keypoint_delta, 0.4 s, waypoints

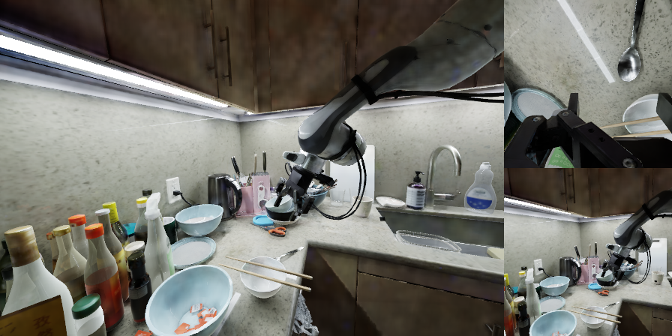R 98 245 563, -44 90 7, 50 31 -81, 77. Camera 571, -1 15 99, 100 5 0

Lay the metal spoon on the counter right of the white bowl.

R501500499492498502503501483
